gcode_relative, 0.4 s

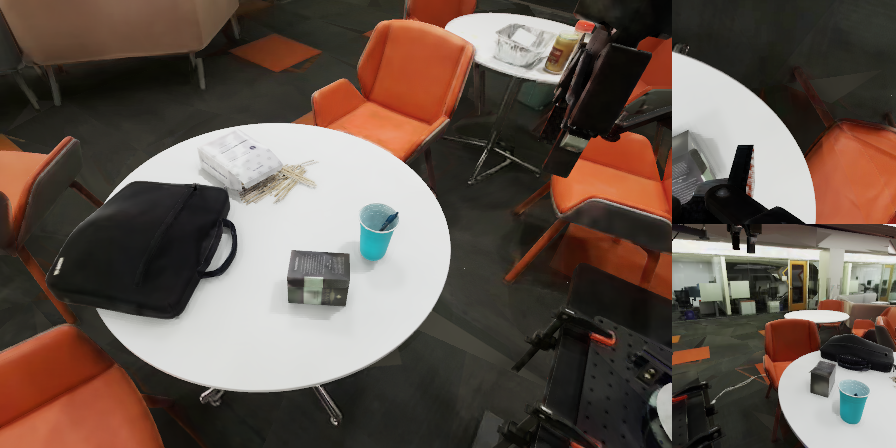R 371 83 526, 0 24 -97, -13 96 24, 88. Camera 396 462 739, 32 -62 -71, -85 -52 7

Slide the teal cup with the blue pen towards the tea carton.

G91 G1 X25.1 Y-25.5 Z-28.2 A0.0 B0.1 C2.1 S87.8
